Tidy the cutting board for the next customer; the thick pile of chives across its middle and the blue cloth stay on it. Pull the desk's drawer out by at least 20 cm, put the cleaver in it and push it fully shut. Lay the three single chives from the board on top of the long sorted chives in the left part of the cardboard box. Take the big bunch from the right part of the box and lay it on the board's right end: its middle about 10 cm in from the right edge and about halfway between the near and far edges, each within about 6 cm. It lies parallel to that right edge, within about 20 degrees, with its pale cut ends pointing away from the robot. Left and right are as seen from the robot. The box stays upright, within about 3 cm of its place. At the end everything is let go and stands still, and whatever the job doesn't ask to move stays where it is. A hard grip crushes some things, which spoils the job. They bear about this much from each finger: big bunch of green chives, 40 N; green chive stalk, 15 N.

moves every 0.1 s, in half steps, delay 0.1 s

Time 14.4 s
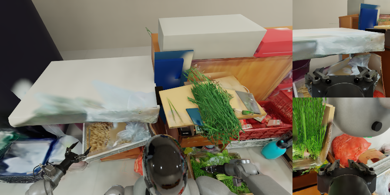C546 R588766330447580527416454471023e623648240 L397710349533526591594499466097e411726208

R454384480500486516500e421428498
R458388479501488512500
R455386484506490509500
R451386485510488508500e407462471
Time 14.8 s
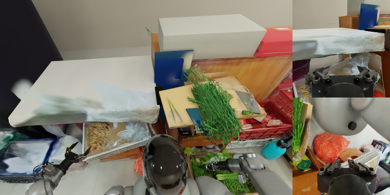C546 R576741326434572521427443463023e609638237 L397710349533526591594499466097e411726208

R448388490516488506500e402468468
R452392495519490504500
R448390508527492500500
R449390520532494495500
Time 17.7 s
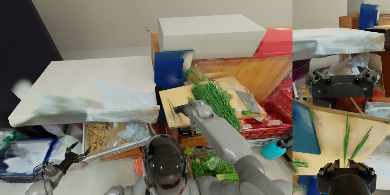C546 R541686401477570568406501467023e584614264 L397710349533526591594499466097e411726208

hold
hold
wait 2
R500502498500500500483
R500504498500500500483
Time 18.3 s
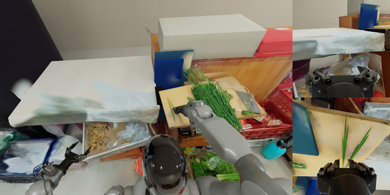C546 R541687401476570568406500467020e585614265 L397710349533526591594499466097e411726208

R500506498500500500490e542508511
R500504500e550510513
R493492497
R497482497
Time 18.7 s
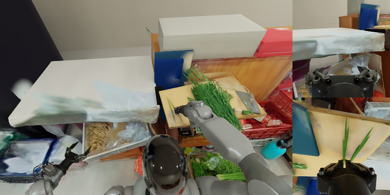C546 R541687401477570568406501467006e590615267 L397710349533526591594499466097e411726208

R498468500e522508499
R498458500e527508500
R496470501
R498486500
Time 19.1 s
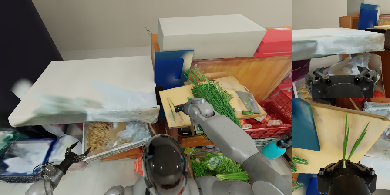C546 R541682401477570568406501467006e594616267 L397710349533526591594499466097e411726208

hold
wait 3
R506488482505492505500
R512476464511484510500
R515486433509476519500
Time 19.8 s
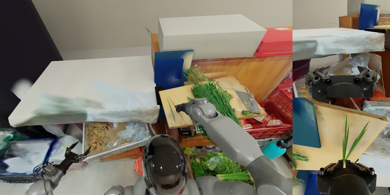C546 R542679399473567569407500463006e600620263 L397710349533526591594499466097e411726208

R515498408507470521500
R514510384504468524500
R509516373502468524500e610646425
R508526369497468523500e583654427
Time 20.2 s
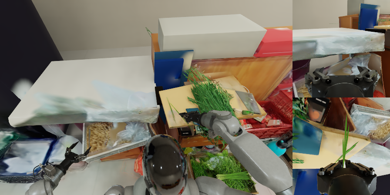C546 R545677378450558564418492444006e623641249 L397710349533526591594499466097e411726208

R512532370495470522500
R515538373493472522500
R522548378491476521500e454576392
R535562389486484518500e439566399
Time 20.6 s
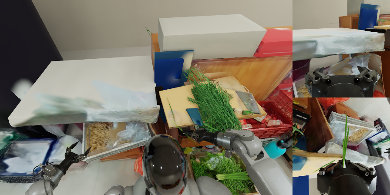C546 R547683350429551548436479426006e630668232 L397710349533526591594499466097e411726208

R543570397483488516500
R549584412481492515500
R553592428480498511500e424508438
R556602450481504507500e414456449
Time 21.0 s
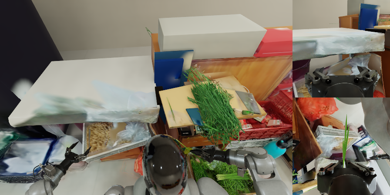C546 R556698330420549535446466423006e620682216 L397710349533526591594499466097e411726208

R566612466480512503500
R563614481482516500500
R562614493483518498500e473430508
R561616504486520493500e487420522
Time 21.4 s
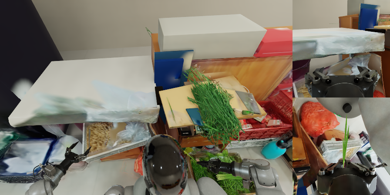C546 R569722324423554535440458432006e610676210 L397710349533526591594499466097e411726208

R562622508486522491500
R555618514491522490500
R552618519493522487500e527480527
R548616519495522487500e532476531
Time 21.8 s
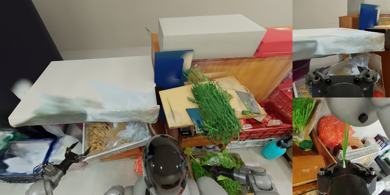C546 R583747328435563543426461445006e611667214 L397710349533526591594499466097e411726208

R545622518494522485500
R540622519498524484500
R536622520500524484500e552508539
R529624518502522483500e564506555
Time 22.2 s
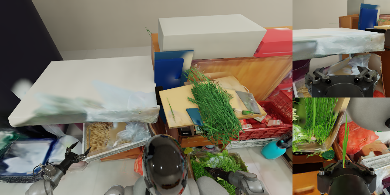C546 R595772333454571553412473461006e619668220 L397710349533526591594499466097e411726208

R524628513500520482500
R519630512499520480500
R515630511503520479500e586556586
R502620501498514482500e587550605
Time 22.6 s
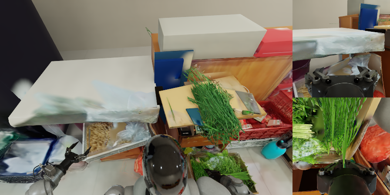C546 R604798339478576562403491477006e632675231 L397710349533526591594499466097e411726208

R491614490490508484500
R489582498494504491500
R486564493494500499500
R494550493e531522571
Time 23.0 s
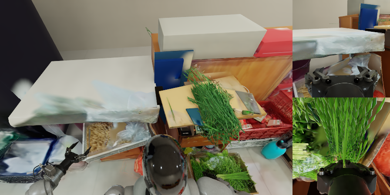C546 R605817339490579560401500484006e645685249 L397710349533526591594499466097e411726208

R495542495e527516570
R495526495
R497512495
hold
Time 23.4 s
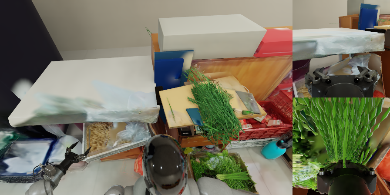C546 R604824339490580559401500483006e649688258 L397710349533526591594499466097e411726208

hold
hold
hold
R500492500500500500519
R500486500500500500519
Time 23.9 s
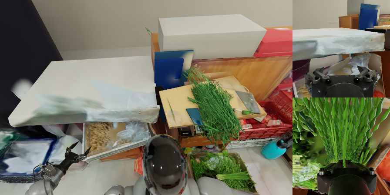C546 R604824339490580559401500483008e649688258 L397710349533526591594499466097e411726208

R500480500502500500513
R500478500
R498462499501498504500
R496444499502496508500
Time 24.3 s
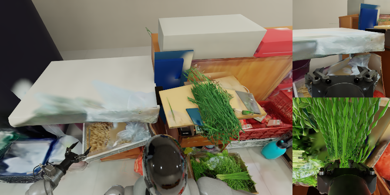C546 R604820339489580559402500482024e647685254 L397710349533526591594499466097e411726208

R494414501497492513500e459426442
R487390499492490518500e448406445
R484370504490486519500
R479368499486484520500
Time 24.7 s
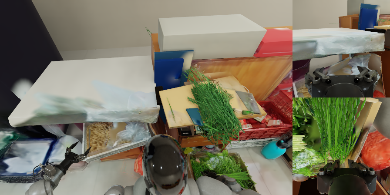C546 R599803336474581553404485476024e639671244 L397710349533526591594499466097e411726208

R476368495488484519500e438412472
R473370492488482519500e442412491
R469376483488480517500
R469378483492482516500
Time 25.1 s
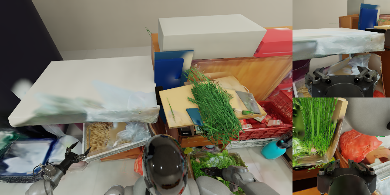C546 R591776333453579539413464467024e627655237 L397710349533526591594499466097e411726208

R466380479494484516500e440438490
R464384478493484514500e438434498
R461386474495484512500
R458386477500484510500
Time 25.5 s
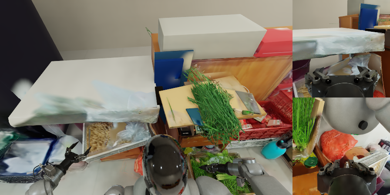C546 R581751328437573527424450459024e616644235 L397710349533526591594499466097e411726208

R454386480506486507500
R451386483507486504500e412462474
R448388490513488501500e404470469
R452392495518490496500
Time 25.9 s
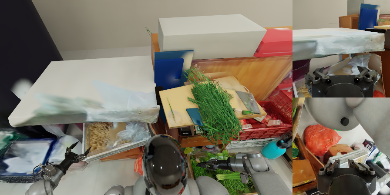C546 R570726324429567523433446449024e601639228 L397710349533526591594499466097e411726208

R450390514527494492500
R452392530532496486500
R454404550535502481500e468544450
R459412571540506478500e490546459
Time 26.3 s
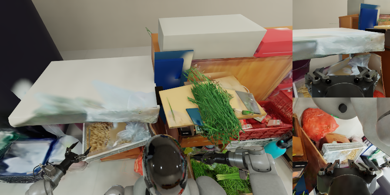C546 R560703329431564534432460438024e586641219 L397710349533526591594499466097e411726208

R461422585540508476500
R468434598536514477500
R474452605528516479500e503476520
R474462607524518480500e522470532
